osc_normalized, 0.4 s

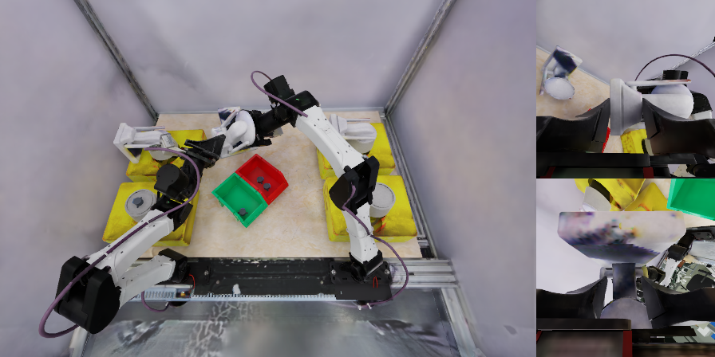R 356 96 299, -3 83 -55, -82 -34 -47, 65. L 344 152 299, 95 -27 17, -29 -52 80, 55. Camera -111 -23 857, 49 3 -87, 0 -100 -3

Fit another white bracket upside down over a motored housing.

[0.073, -0.124, -0.043, 0.003, -0.024, 0.015, -0.56, -0.083, 0.111, 0.041, 0.032, 0.006, -0.012, 0.66]
